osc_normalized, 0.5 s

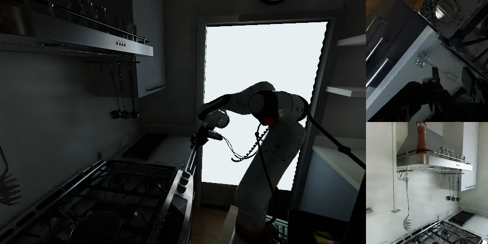R 423 -295 188, 44 17 -88, 42 83 37, 37. Camera -59 660 694, 49 -82 -30, -86 -51 0

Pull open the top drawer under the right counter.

[0.027, -0.355, -0.192, 0.253, -0.164, -0.236, 0.17]
